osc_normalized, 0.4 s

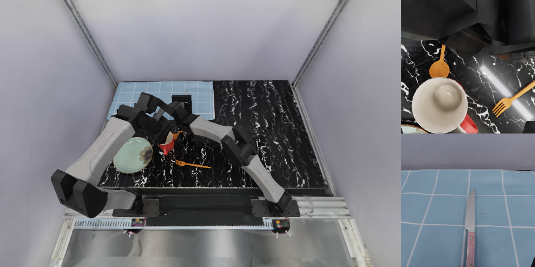R 489 117 59, 91 6 -42, 5 -100 -5, 44. L 253 192 174, 31 -30 -90, -67 -74 2, 35. Camera -116 9 853, 51 1 -86, 0 -100 -1

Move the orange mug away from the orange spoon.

[-0.291, -0.446, -0.095, -0.186, 0.346, 0.584, -0.20, -0.001, -0.008, 0.001, -0.004, 0.000, -0.002, 0.07]
